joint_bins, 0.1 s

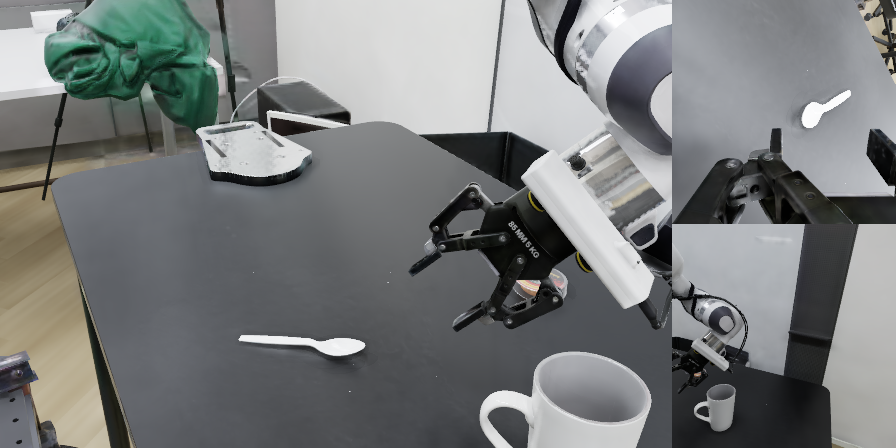R joints 8 54 -13 -76 32 85 -53, 551 96 103, -61 41 -68, -37 62 69, 65. Camera 187 -351 480, 43 78 -46, 88 -48 0

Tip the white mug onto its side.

129 128 125 131 124 126 135 255
